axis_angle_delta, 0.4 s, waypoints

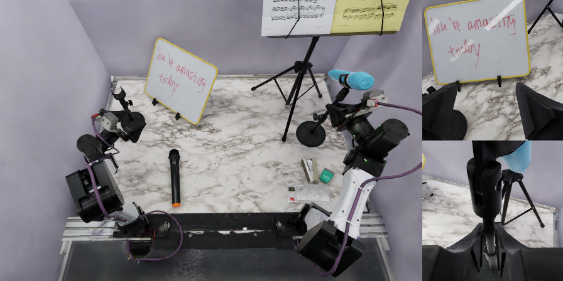R 308 -353 338, 94 33 5, 33 -94 6, 12. L 354 322 220, 77 -63 13, -62 -78 -12, 75. Camera -165 35 949, 50 0 -87, -1 -100 -1

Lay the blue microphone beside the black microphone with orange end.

right position: -1.7 16.2 0.1; rotation: 0.03 -0.15 0.99 19.4; gripper: 0.0
left position: -2.4 -10.4 4.7; rotation: 0.16 -0.50 -0.85 20.0; gripper: 7.6
